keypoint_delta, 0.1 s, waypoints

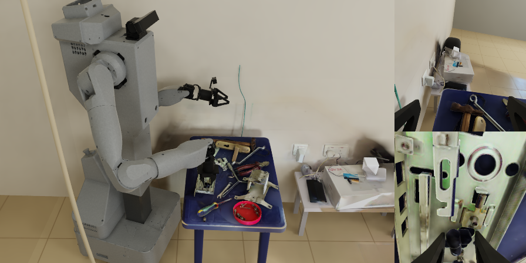R 51 1286 1428, 0 100 -4, 100 1 4, 31. L 156 1031 1809, 98 21 -4, 0 -19 -98, 89. Camera 1302, 0 56 83, 100 0 0

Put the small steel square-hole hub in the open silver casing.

R501495501503501500503500500 L500499500500502505499500496
